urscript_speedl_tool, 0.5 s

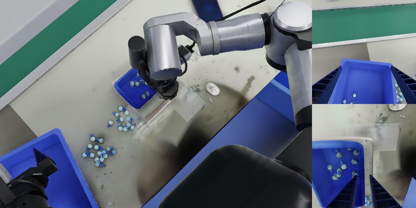R 3 1001 279, 1 100 -1, 69 -1 -72, 29. L -332 884 70, -45 58 68, 82 -3 57, 103. Camera 1104, 0 97 24, 100 0 0

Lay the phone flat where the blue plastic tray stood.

speedl(in_tool([0.155, -0.042, -0.066, 0.08, 0.13, -0.49]), a=5) # right
rq_move(138) # right
speedl(in_tool([0.000, 0.000, 0.000, 0.00, 0.00, 0.00]), a=5) # left
rq_move(0) # left
